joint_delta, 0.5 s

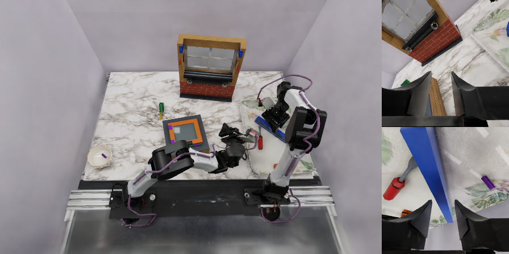R joints -13 115 87 -63 1 -50, 333 -411 52, -2 -1 -100, 61 -79 0, 44. L joints -74 128 76 50 -64 36, 295 -144 134, 98 -18 -1, -15 -77 -62, 39. Camera -167 47 949, 50 -1 -87, -2 -100 0

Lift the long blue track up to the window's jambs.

R500501519497492494500 L500500500500500500501
